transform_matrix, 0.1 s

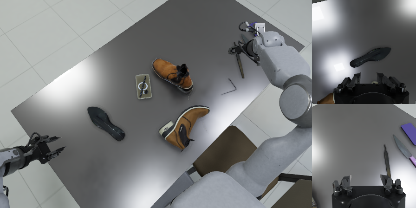R 474 -676 221, 46 -26 -85, -50 -87 0, 70. L 498 233 304, 21 -46 -86, 97 0 24, 36. Camera 146 36 1104, 33 -22 -92, -56 -83 0
right matrix: 0.734 -0.501 0.459 0.474 -0.426 -0.866 -0.263 -0.676 0.529 -0.003 -0.849 0.221; gripper: 0.070
left matrix: 0.115 0.971 0.212 0.498 0.887 -0.005 -0.461 0.233 -0.447 0.241 -0.862 0.304; gripper: 0.036

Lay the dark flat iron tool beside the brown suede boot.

right matrix: 0.738 -0.492 0.462 0.478 -0.413 -0.871 -0.268 -0.655 0.534 0.007 -0.845 0.252; gripper: 0.076
left matrix: 0.107 0.967 0.230 0.500 0.889 0.010 -0.458 0.257 -0.445 0.254 -0.859 0.328; gripper: 0.037
